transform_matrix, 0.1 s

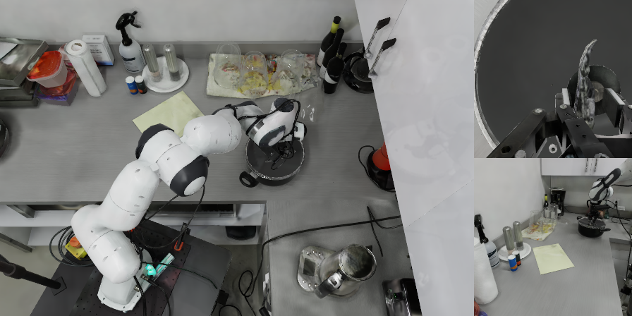R 601 -353 109, -2 -2 -100, 50 86 -3, 38. Camera -122 -452 1474, 42 16 -89, 35 -94 0
matrix: -0.865 0.502 -0.018 0.601 0.502 0.865 -0.023 -0.353 0.004 -0.029 -1.000 0.109; gripper: 0.038

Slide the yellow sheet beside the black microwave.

matrix: -0.865 0.502 -0.003 0.603 0.502 0.865 0.000 -0.349 0.003 -0.001 -1.000 0.113; gripper: 0.044
